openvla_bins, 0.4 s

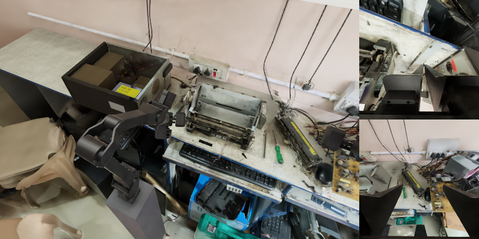R 514 68 647, 33 -15 93, 90 35 -27, 86. L -62 0 973, 9 6 99, -99 -6 9, 2. Camera 844, -1 -63 -78

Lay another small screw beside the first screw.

128 128 128 128 128 128 255 193 177 136 123 148 164 0
